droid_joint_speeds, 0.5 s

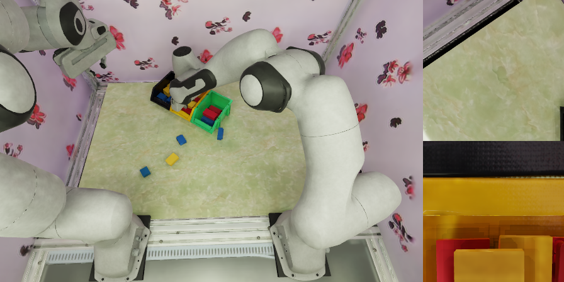R joints 23 50 14 -89 -17 137 33, 570 93 50, 0 0 -100, 83 -55 0, 41. L joints -5 -5 14 -129 2 124 -3, 499 390 313, -1 0 -100, 83 -55 -1, 37. Camera -115 1 851, 51 -1 -86, -2 -100 0

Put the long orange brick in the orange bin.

[-0.04, -0.16, 0.03, -0.05, 0.06, -0.12, 0.05, 0.48, 0.00, 0.00, 0.00, 0.00, 0.00, 0.00, 0.00, 0.51]
